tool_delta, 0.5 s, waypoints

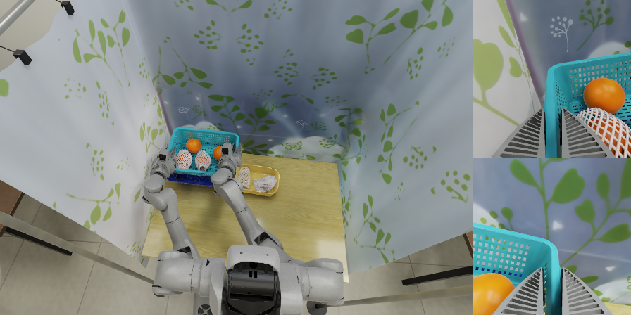R 18 1112 752, 20 46 86, 97 -24 -10, 25. L -320 1107 721, 0 47 88, 97 20 -11, 23. Camera 1333, 2 85 52, 100 -2 0

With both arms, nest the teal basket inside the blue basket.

R463468523502502498475 L457489532503501499477
